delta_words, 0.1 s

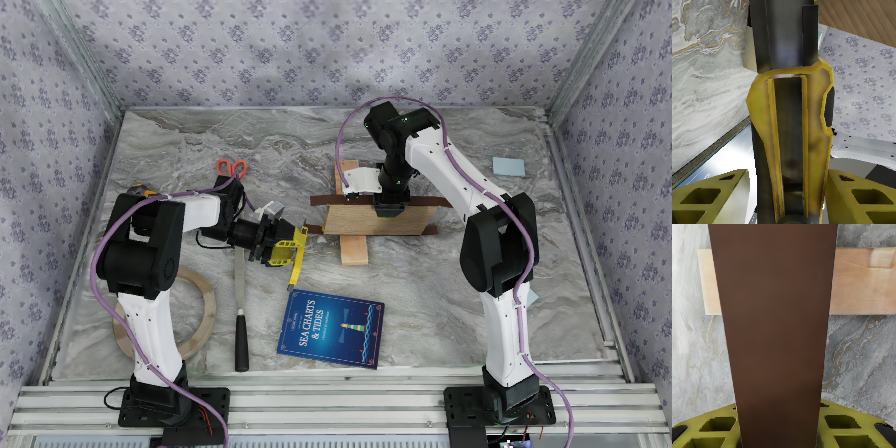R 97 845 522, -13 99 0, -6 0 100, 22. L -83 889 442, 94 29 -18, 33 -91 26, 36. Camera 971, 0 87 49, 100 0 0

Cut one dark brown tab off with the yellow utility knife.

R right 1 down 3 near 1 tipnear 1 tipright 1 close 22 L right 17 up 22 tipaway 1 cw 1 tipright 5 close 36
